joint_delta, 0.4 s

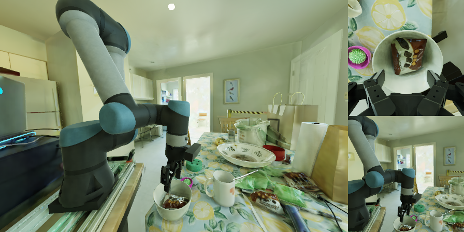R joints -206 -92 151 -142 -89 6, 293 10 105, -10 7 -99, -53 -85 0, 72. Camera 283 -378 388, 5 99 -9, 100 -6 -3

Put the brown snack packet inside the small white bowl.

R576537473467496371499
